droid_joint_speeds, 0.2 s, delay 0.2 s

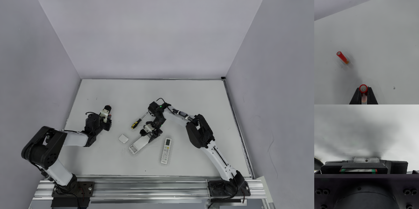R joints 43 151 124 -62 -49 -90, 281 33 15, -50 56 -66, -73 -68 -2, 54. L joints -19 100 32 38 -3 10, 403 272 59, 83 -23 -51, -37 -91 -18, 9. Camera -116 -25 964, 56 -1 -83, -1 -100 0

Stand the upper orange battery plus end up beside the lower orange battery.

[0.00, 0.00, 0.00, 0.00, 0.00, 0.00, 0.87, 0.09, 0.24, 0.02, 0.26, 0.01, -0.11, 0.98]
